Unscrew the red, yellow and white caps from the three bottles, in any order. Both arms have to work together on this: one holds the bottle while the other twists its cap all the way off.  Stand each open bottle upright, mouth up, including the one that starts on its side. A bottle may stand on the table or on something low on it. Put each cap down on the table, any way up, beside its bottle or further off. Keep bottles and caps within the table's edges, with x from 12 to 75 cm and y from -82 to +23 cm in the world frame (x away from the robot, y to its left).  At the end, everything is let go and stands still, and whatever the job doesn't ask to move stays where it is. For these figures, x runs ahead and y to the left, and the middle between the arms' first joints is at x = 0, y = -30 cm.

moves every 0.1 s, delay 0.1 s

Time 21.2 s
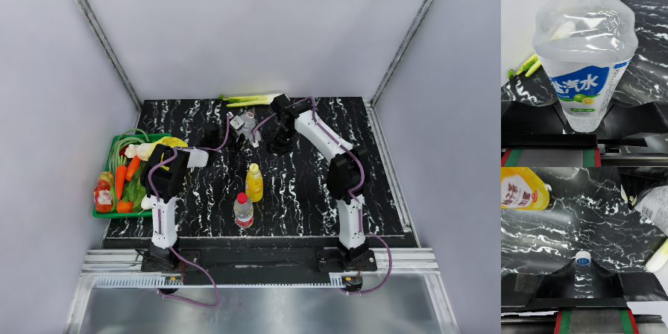C560 R523715390467594504478488597029 L494723421572523566564513425055

R529532491495512475490 L545474523511505474490
R532537490495513473490 L541473526512504473490
R534540490496513473490 L536476523512503473490
R528543491497510478490 L527485516511503478490
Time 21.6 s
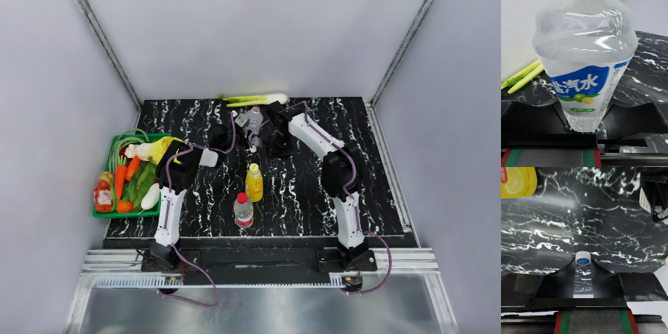C560 R528723390483599503485494599029 L504723426576506565565504424055

R521546493499507484490 L520492512510502481490
R513541496501504490490 L513498508509501487490
R507536500502502494490 L509502505508501491490
R503524503503501496490 L507502503506501495490
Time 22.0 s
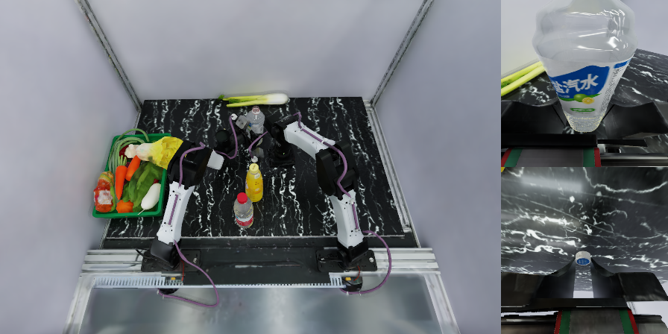C560 R534738386497600499490501600029 L508725429576490564564498423055

R501518503503501497490 L506504502504501497490
R502511500502501496490 L506504501503501498490
R504508498501501496490 L506504501
R504506497501501496490 L506504502
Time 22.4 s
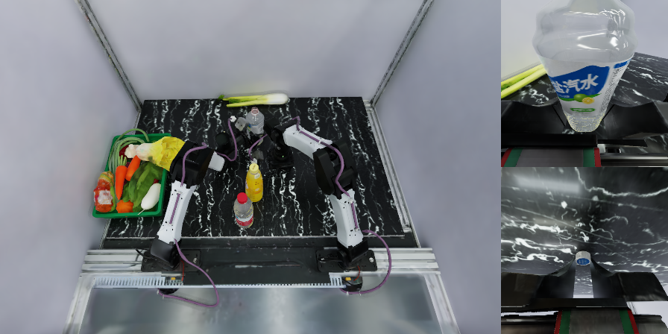C560 R533741388496600501491498600029 L509725429576486563564499423055

R505506496500501495490 L506504502
R505505495500501495517 L506504502
R505504495500501495517 L505504501
R504504495500500496514 L503504499
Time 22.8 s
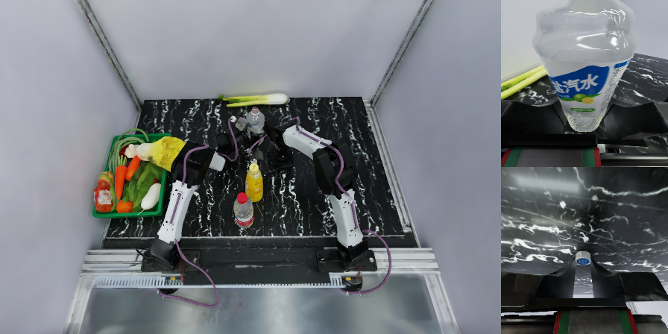C560 R534741388497600502491498600043 L510725430576484563563500423055

R503503497 L501504499
R502501499 L500504499
L500504499
L500504499
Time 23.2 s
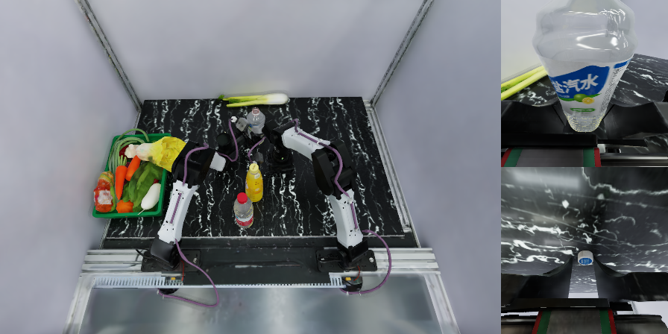C560 R534742387500600502491498600045 L510725430576484563563500423055

R500494500500500500540 L500504499498500501514
R500488500499500500540 L500504499
R500473500499500500534 L500504499498500501508
R500458500500500501506
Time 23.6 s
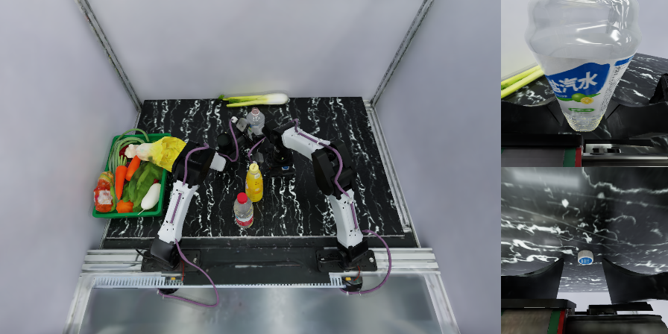C560 R535742386501600501491499600085 L510727430577486563563499422068

R499456503 L498496501
R499453501 L498495501501499500510
R501450499 L498495501502500500511
R500456499 L495494498502500500520
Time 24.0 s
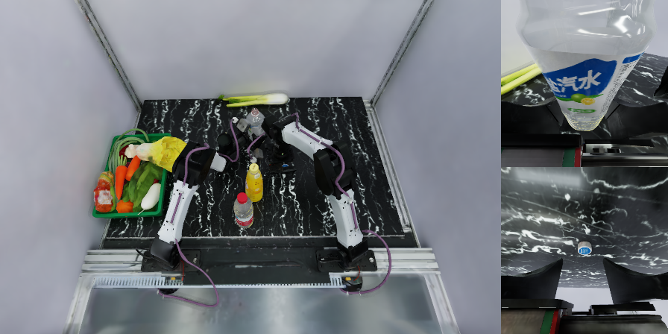C560 R534734387501600500491500600088 L510727430577487563563498422075

R501465499 L491494495502500499513
R501474497 L481489487501499499509
R501477499 L473479481503500499500
R499477501503500502500 L470460481505500498500
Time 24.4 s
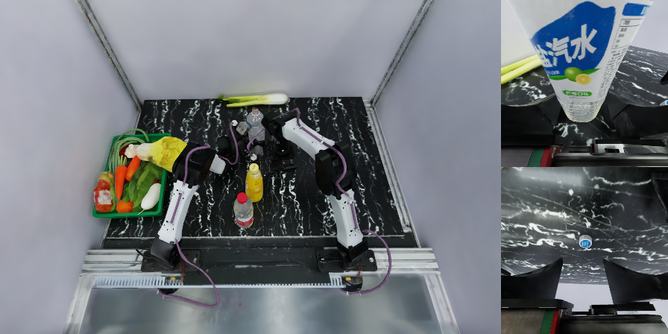C560 R535731387502600499491501600088 L508734424577494563563495423087

R499477503503500503500 L472440488509500496500
R498478503504500503500 L477431494512500495500
R499483502503500503500 L483438495511500495500
R500491501 L486454493508501497500
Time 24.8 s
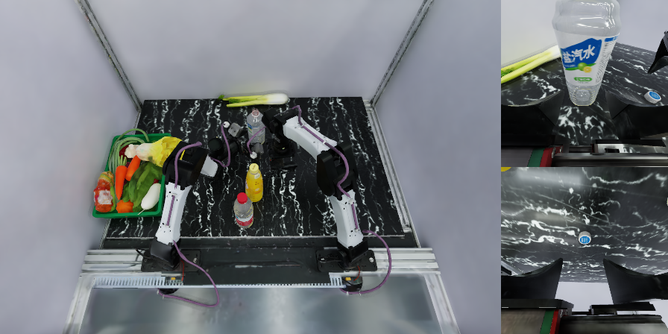C560 R534725387500600502491498600088 L501723421577490564564497423087

L487466494505501497500
R500505501 L489472496505500498500
R499507500 L490471499505500498500
R499506500 L491470499505500498500
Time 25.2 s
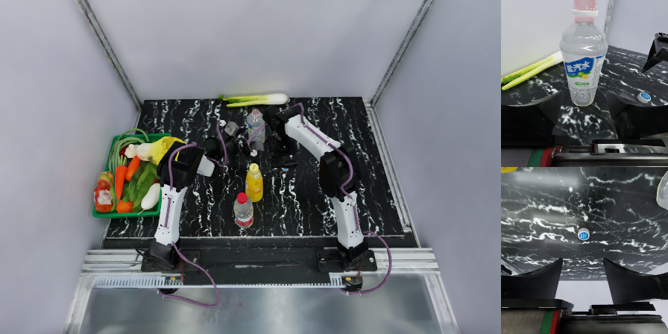C560 R534723387500600503491497600088 L499721419577490563563497423087

R499506500 L491468499505500498500
R499506500 L490468499505500498500
R499506500 L490470499504500498500
R499506500 L491474500504500498500
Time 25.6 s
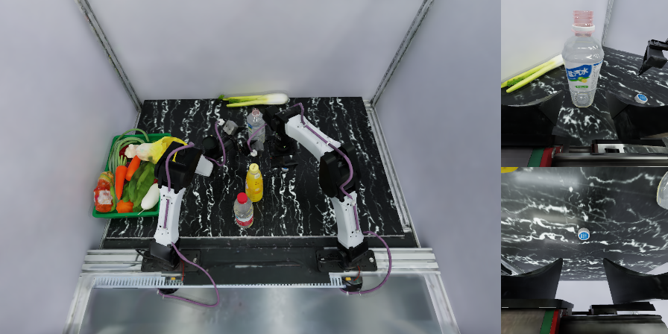C560 R534723387500600503491497600088 L498716418577488563563498422087

R499506500 L492479500503500498500
R499505500 L493481501
R499502501 L494482501
L494482501
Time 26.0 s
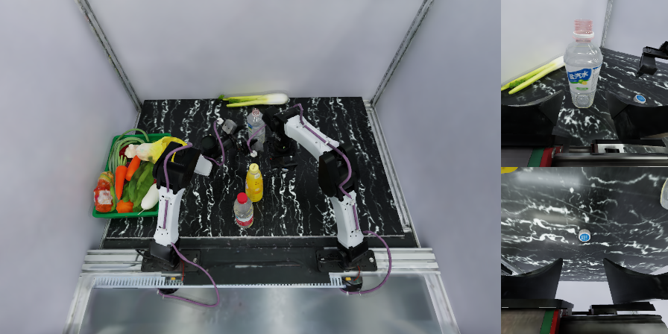C560 R534725387500600502491498600088 L498715418577488562563498422087

L494482501503499499500
L494483501
L496488501
L499495500
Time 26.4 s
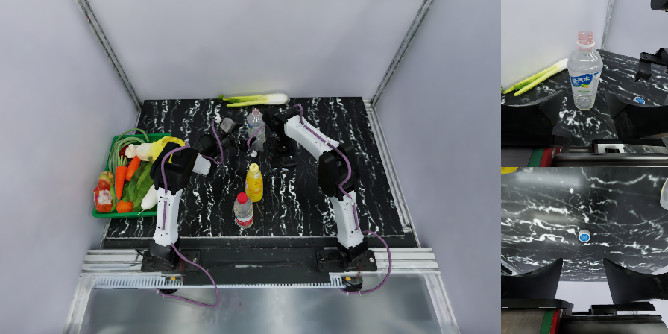C560 R534725387500600502491498600088 L496710418576485563563499423087

L500503500
L500505500
L500505500
L500505500
L500505500
L500505500
L500504500
L500504500
L500504500
L500504500
L500503500
L500503500
L500503500
L500503500
L500503500
L500503500
L500502500
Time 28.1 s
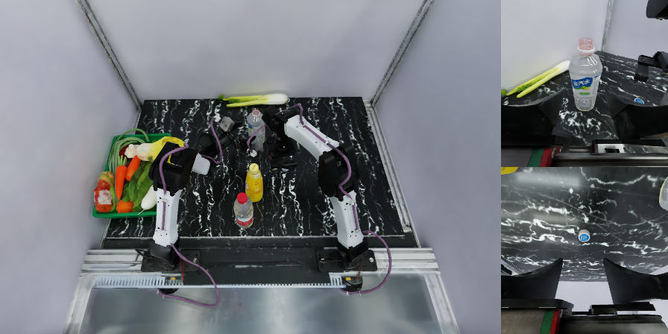C560 R534724387500600502491498600088 L496710418576485563563499423087

R499501499500501502500 L500503500
R497502499501502504500 L500502500
R493503497501505511500 L501502500
R490504494501507517500
R489502491501509523500
R486493492504511527500
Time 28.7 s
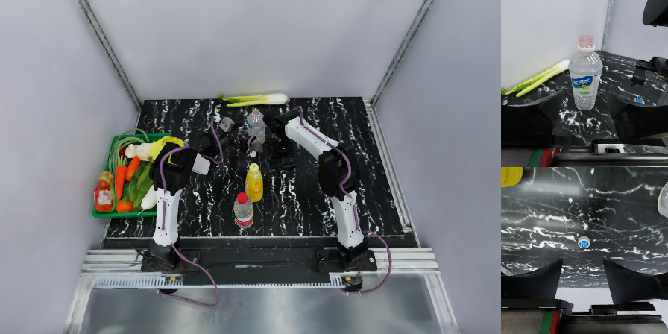C560 R532730386490600499495500600088 L496711418576485563563499423087

R482486495506511530500
R479484496506510531500
R477486495505509531500
R478488494504508531500
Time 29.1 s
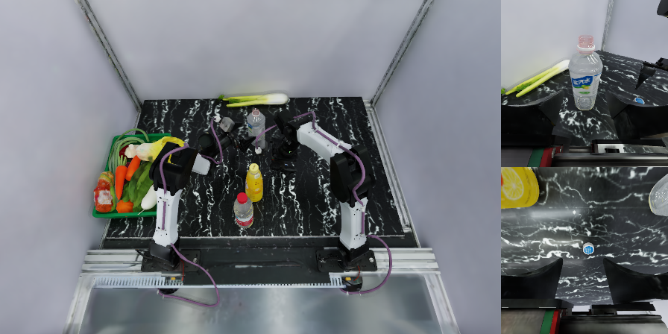C560 R529728384466594505505496600088 L496711418576485563563499423087

R479488492504508531500
R480485492504507532500
R481481492504506533500
R481479492504505533500
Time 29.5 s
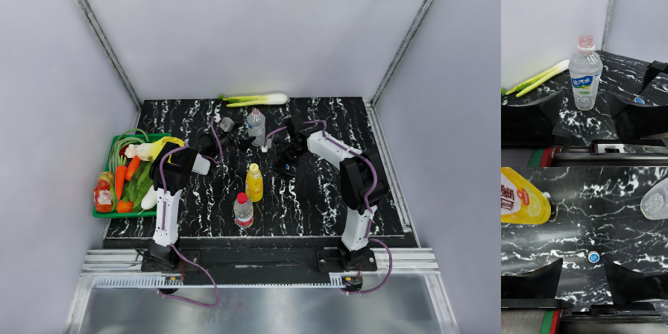C560 R525728381445583509514498599088 L496711418576485563563499423087

R482478490504503533500
R484478487504502533500
R486478484504501534500
R488477483504500534500
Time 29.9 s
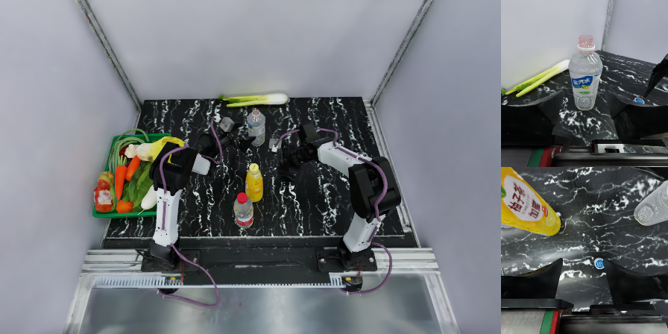C560 R523726377426566513519502598088 L496711418576485563563499423087

R487474482504499534500
R486471481505497534500
R484467477506495534500
R484463474507494533500
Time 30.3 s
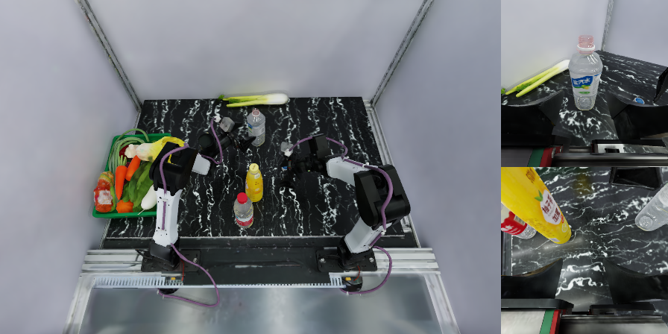C560 R521724371411543515520508598088 L496711418576485563563499423087

R483457468508491532500
R484452462509489532500
R487453466509489526500
R490458469509490520500
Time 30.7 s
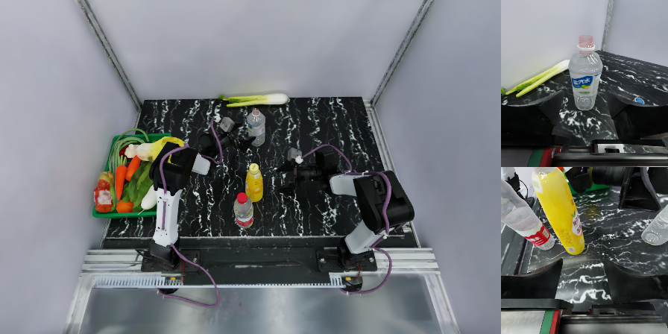C560 R517717362402517511513510599088 L496711418576485563563499423087

R494466479508492514500
R496476484506495508500
R497485488504496505500
R498493489501498503500
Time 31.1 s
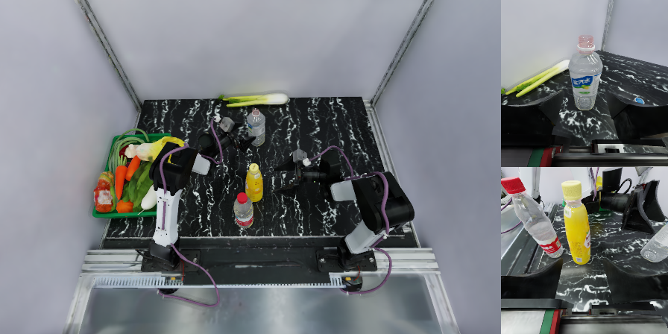C560 R516709360400506507508505600088 L496711418576485563563499423087

R499495489
R499498489
R500499491
R500498495
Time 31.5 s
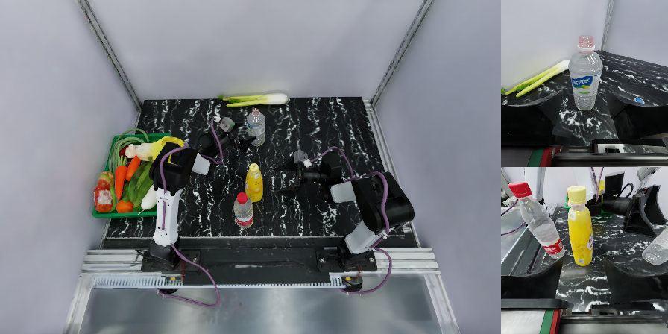C560 R515709357400505506506506600088 L496711418576485563563499423087

R500497498
hold
hold
hold
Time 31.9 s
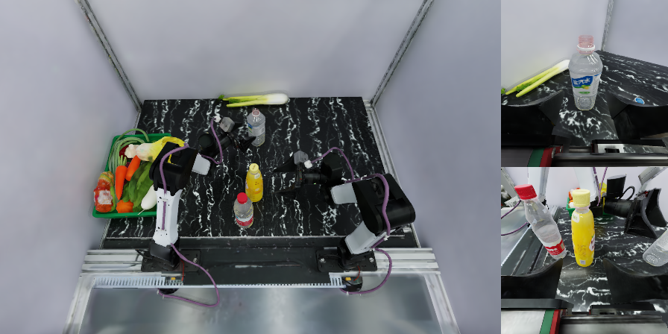C560 R515708357400504506506504600088 L496711418576485563563499423087

hold
R494505501 L500498501500500502469
R489509501 L500497501500500504469
R477518502 L501494501500500509477
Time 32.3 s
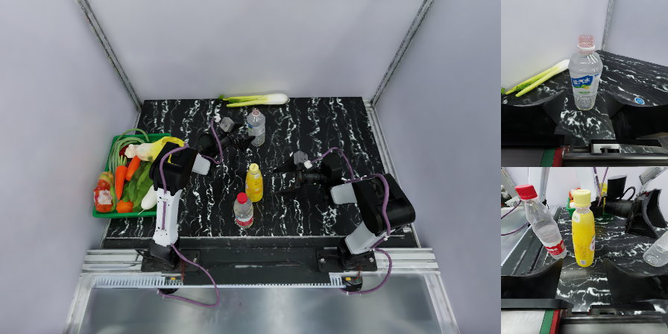C560 R514707356400504504504503600088 L496712418577487563563498423058

R469526506 L501488501501501512500
R466529509499503499500 L501479501503501514500
R464526513501504500500 L501466499506502516500
R463519519504505502500 L501461497507503519500
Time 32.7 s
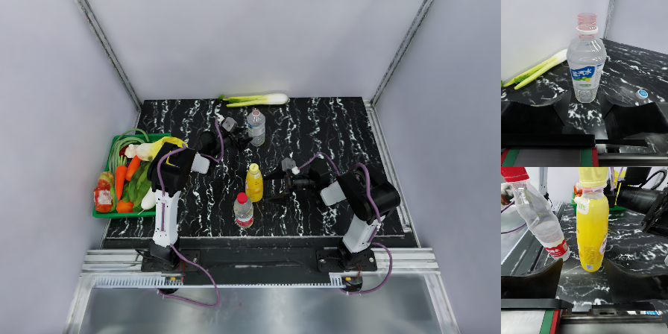C560 R506717353400506500500508600088 L495715418577498564564502423057

R472509521506505503500 L502467496506503515500
R476506520505505503500 L503471491505505517500
R479504519505505503500 L503477487503506519500
R480503518505504503500 L501476482502507522500
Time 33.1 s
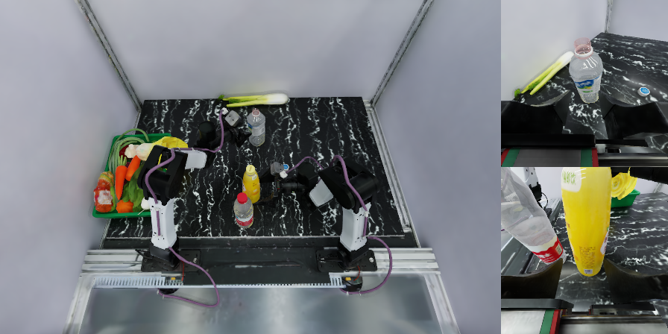C560 R497722354400506501501507600088 L495709417578510562561514422057

R482505515503504502500 L500468479504508523500
R490502513503504501500 L499462476505509523500
R493498514503504502500 L498464474505509523500
R495497514503504502493 L496469472503509523500
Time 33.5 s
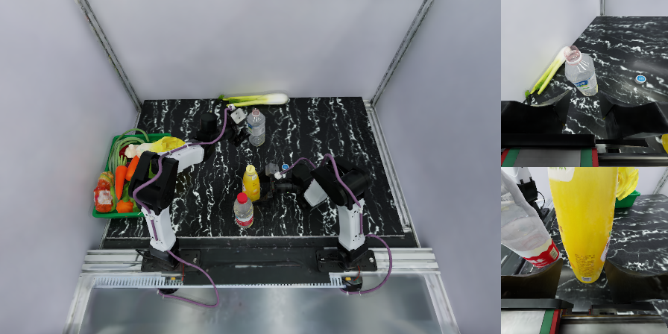C560 R494724355400506501502507600088 L495701413578525557551528418057

R496497513503503502493 L494472470503508524500
R496498512502503501486 L492472470503508525500
R496499512502503501491 L491470468503508525500
R497499510501502501486 L489468466504508524500
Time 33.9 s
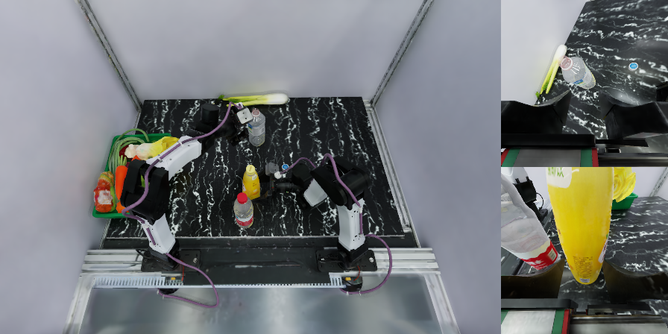C560 R493724356400505502503505600077 L494695406577539552538537415057

R498500507501502500491 L487469464504509524500
R500500503500501500485 L485471461504509524500
R500499502500501500491 L484471460504510524500
R500499501500500500480 L483473458504510524500
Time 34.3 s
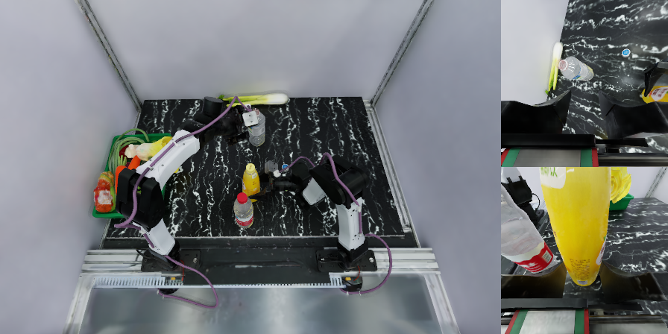C560 R493724358400505504505504600059 L492686397570555546520546414057

R500499500500500500485 L481474457504511523500
R500493500500500500487 L479474456505512523500
R500486500500500500488 L478475456505512522500
R499474507503501498488 L477475456505513522500
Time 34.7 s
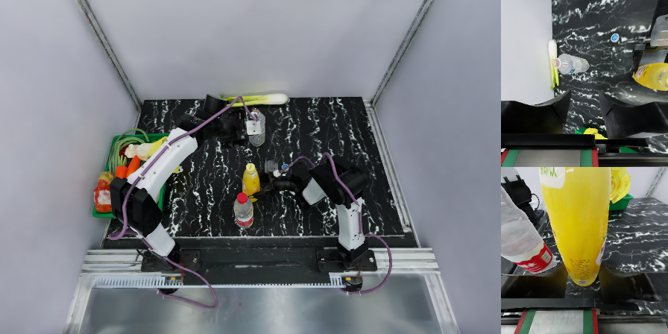C560 R493724358400505504505505600057 L489681387562567540501551414057

R498462514505502496490 L477475456505513522500
R496470526511504492490 L475476457505513522500
R496488534514506488490 L474477457505513522500
R496509533514506483490 L471479457504514521500
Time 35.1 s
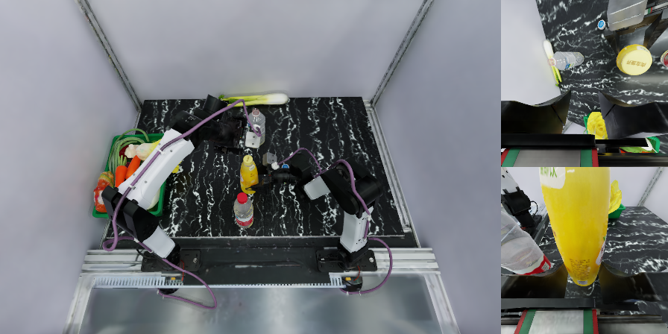C560 R490711365400506507507494600057 L484675376554577536480552417057

R496520528512507479490 L470479457504514521500
R495515524513506478490 L470482459504515520500
R494508520514505479490 L472486461504514519500
R496503513512503484490 L476490469503511516500
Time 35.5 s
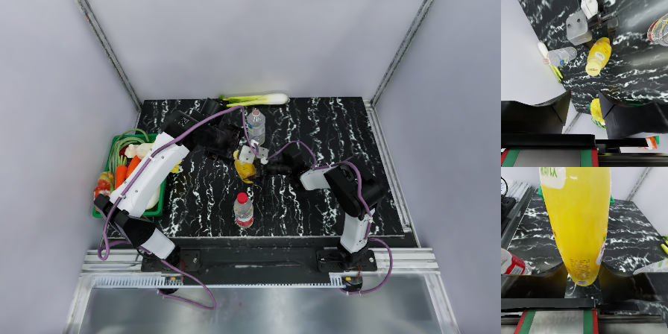C560 R487716374404522516512482598057 L479670366544584531461549423057

R500500509510502487490 L484497481502507511500
R502498506508501491490 L491502491502505507500
R501494504508500493490 L496505496502503504500
R499490503508499495490 L498508497502502503500
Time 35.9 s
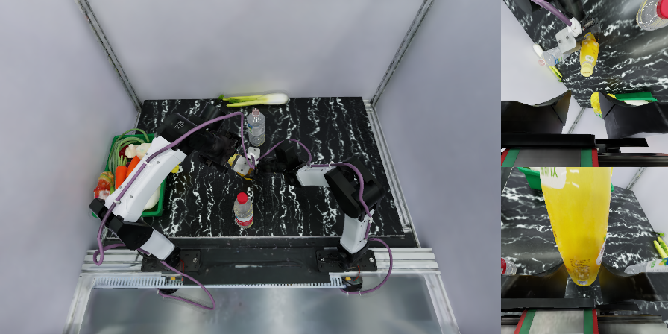C560 R488719378408532521513475596057 L476671363538587530453546425057

R498488502507498496490 L500508498502502502500
R498487501506498497490 L500504499502502500500
R498486501506498498490 L501501500503502499500
R498486500506498498490 L501502500503501499500
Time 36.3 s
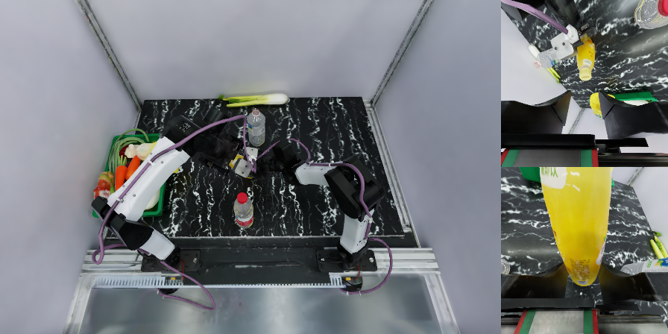C560 R488720379409536522512472595057 L476674363537588529451545425057

R497486499506498499490 L501503499
R497485499506498500490
R497484498505498501490 L499497497
R497484498505498501490 L499495497
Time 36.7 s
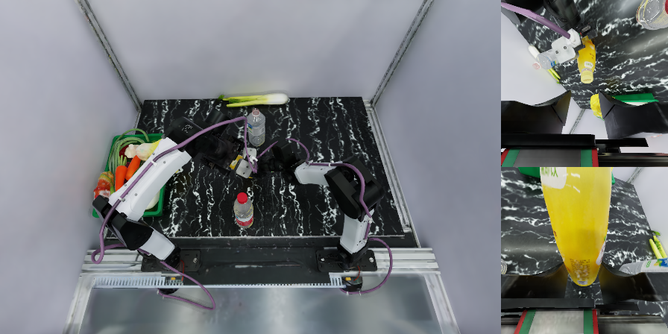C560 R488720379410538523512470595057 L477676364537588529451545425057

R497484498505497501490 L498495496
R497485498504497501490 L498496496
R498489499503498501490 L498498497
R499495499
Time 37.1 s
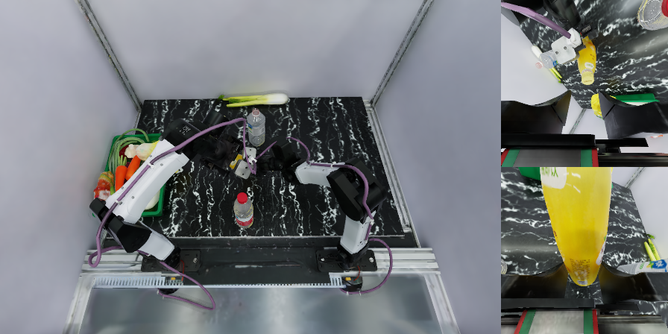C560 R487716379410536523511466593057 L477674363538587531451547427057

R500502498
R500504497 L500502501
R499503498 L501502501
R499503498
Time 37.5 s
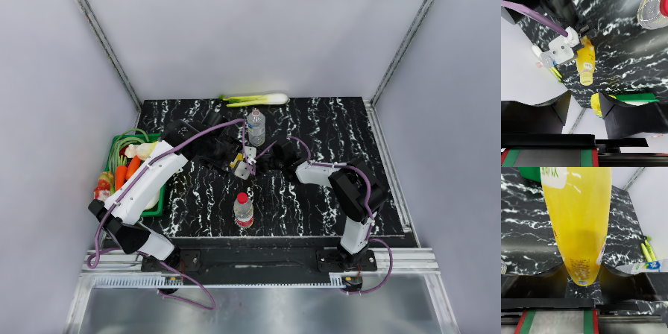C560 R487716379410536523510466593057 L476675363538587531451547427057

R500503498
R500503499
R500503499
R500502499
R500503500
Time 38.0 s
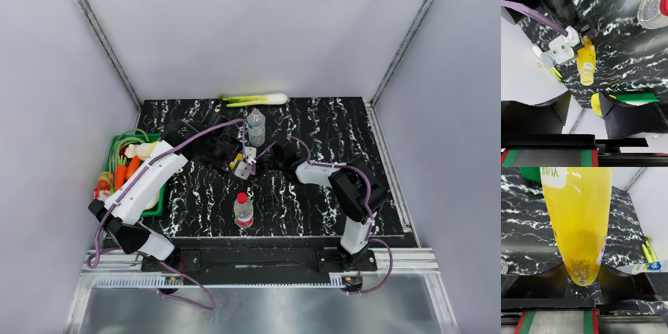C560 R487716379409536522510466594057 L476675363538587531451547427057

R500503500
R500503500
R500502500
R500502500
R500503500
R500502500
R500502500
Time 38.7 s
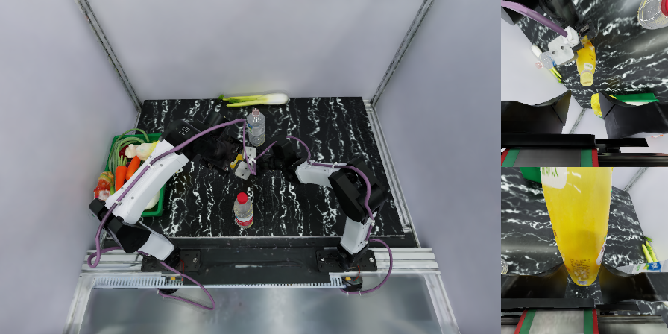C560 R487716379409536522510466594057 L477675363538587531451547427057

R500502500
R500502500
R500502500 L500504501501500501500
R500502500 L501509501502499502500
R501502500 L503516504502498503500
R501502500 L504518506503498502500
L504515509504497500500
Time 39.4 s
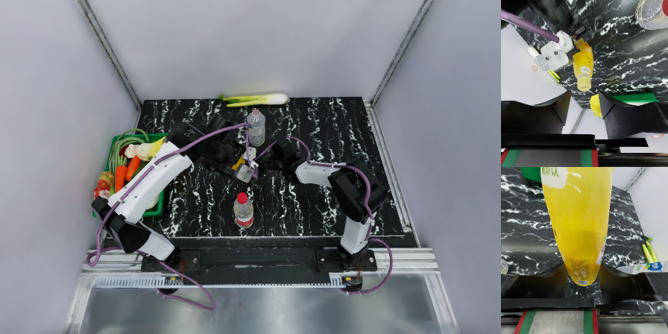C560 R487716379409536522509466594057 L478681363535589530448545427057

L505512510504497499500
L504503508504497498500
L503497505503498497500
L501495503502497498500
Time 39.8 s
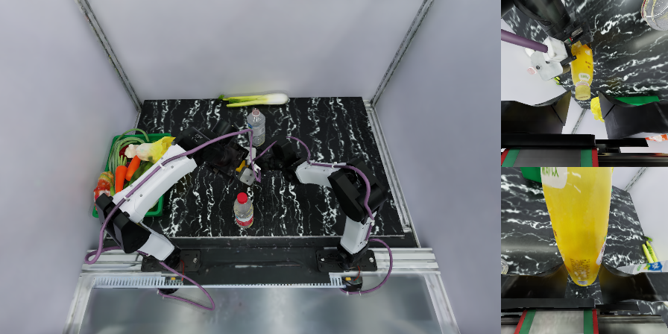C560 R487716379409536522509466594057 L479685365534588532448546428057

L499497501501497498500
L498497501500497499481
L499497500500498499481
L499497500500498499486
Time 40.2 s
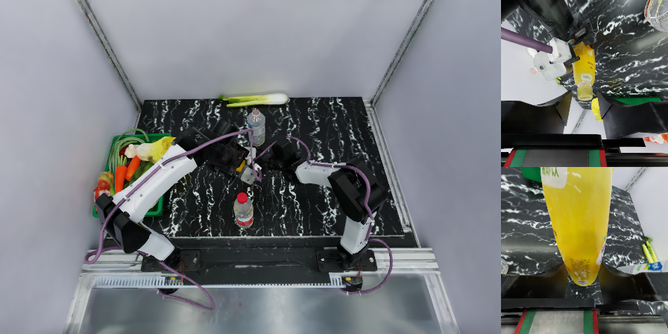C560 R487716379409536522509466594057 L479684365534588532449547428039

L499497500
L499497500
L499497500
L499497500
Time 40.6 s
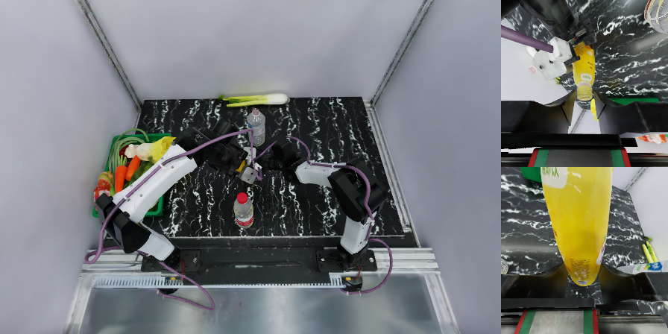C560 R487716379409536522509466594057 L479684365534588533450547427038

L499497500501500500477
L499497500501500500477
L499497500501500500483
L499497500501500499487
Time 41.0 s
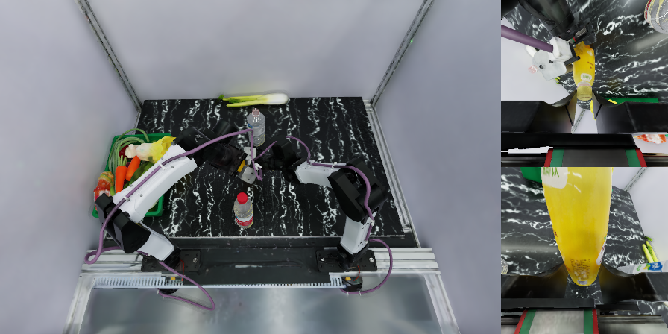C560 R487716379409536522509466594057 L479684365534588533450547427029

L500497500501500499487
L500497500501500499487
L500497500497490496490
L500498500493480492490
L500497501486461484490
R501503500 L500499501480447479490
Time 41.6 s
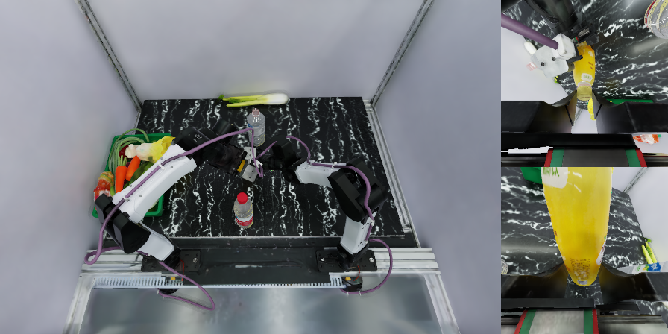C560 R486715379409534521509465593057 L479683365535587534462546420029

R502504501 L501501501475436474490
R503505500 L500501502473430472490
R503505500 L500501501471427470490
R503505500 L500501500470426470490
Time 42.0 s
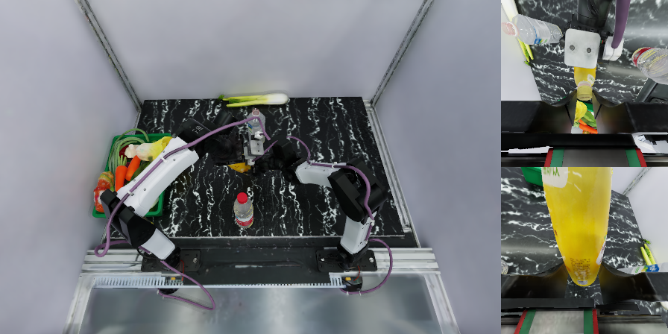C560 R486715379408534521509465593057 L479683366534587536525529408029

R502505500 L499502499470426470490
R502505499 L500501498469426470490
R501504499 L501502497469427470490
R499498500 L504502496469428469490
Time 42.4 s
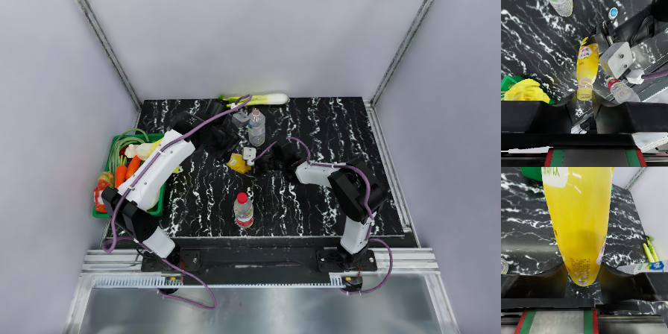C560 R488718378410538522510468594057 L478682366532587539583494445029

R497494502502499503490 L505502496469428469490
R497492502502499503490 L505503495469428468490
R496493501502499503490 L504503494469428468490
R496493501502499503490 L504501495470428468490
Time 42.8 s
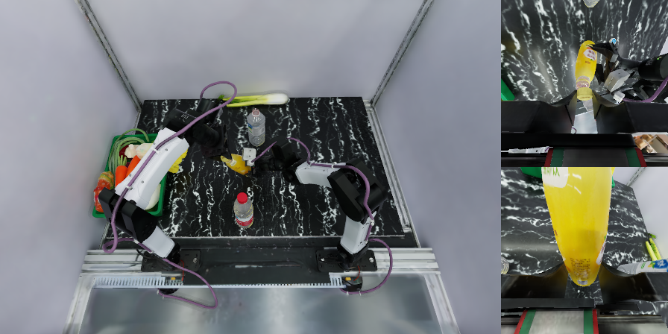C560 R488718378410538522510468594057 L478683365529588537592464514029

R497493501502499503490 L504497499476440473490
R498495500 L503497501481452478490
R498497499 L502495501486466483490
R499499498 L500495499488474487490
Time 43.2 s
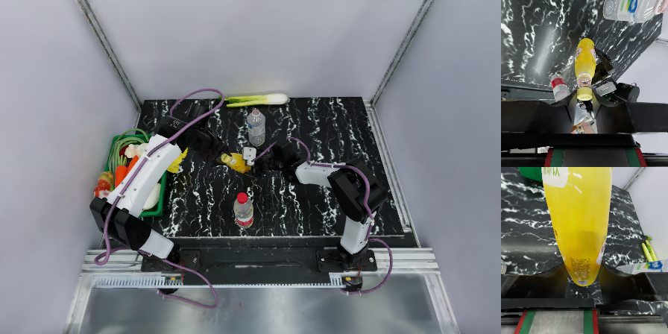C560 R487716379409536523510466593057 L478680364529588536563454563029

L497492497490481490490
L495490494492486493490
L494490492493491495490
L494488492495495497490
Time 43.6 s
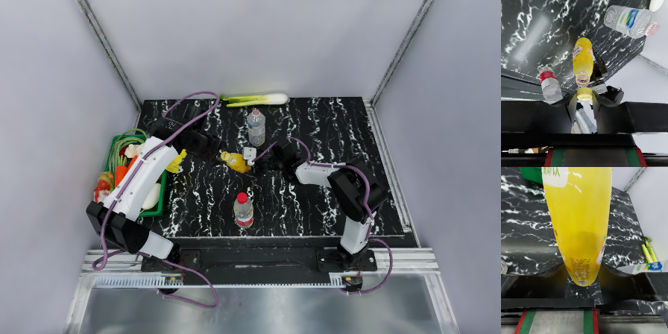C560 R487716379409535522510466594057 L477678364530589536548454574029

L496491494497497497490
L497495496497499498490
L498499496497500499490
L499501497497500499490
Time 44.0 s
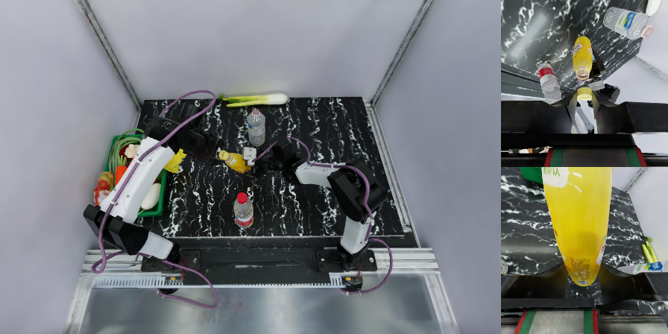C560 R487716379409535522510466594057 L476675363530588536546453575029

L499500498497500499490
hold
hold
hold
